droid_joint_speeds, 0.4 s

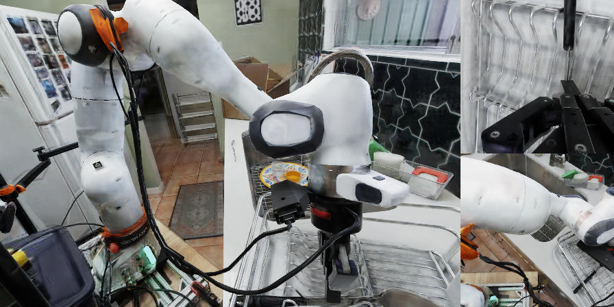R joints -15 14 -57 -120 -12 131 -10, 128 -571 310, -34 -17 -93, 75 55 -37, 3. Camera -124 -642 697, 61 66 -44, 69 -72 -12

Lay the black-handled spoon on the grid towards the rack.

[-0.03, -0.64, 0.04, -0.22, -0.71, 0.30, 0.58, 1.00]
